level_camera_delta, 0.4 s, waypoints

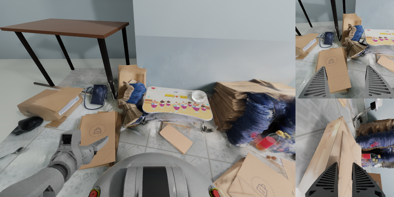R 531 851 47, 44 48 76, 39 -86 32, 43. L -258 514 299, -4 61 79, 100 3 3, 119. Base. Camera 975, 0 66 75, 100 0 0

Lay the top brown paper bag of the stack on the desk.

R481478482501499501501 L500500500 B500500500
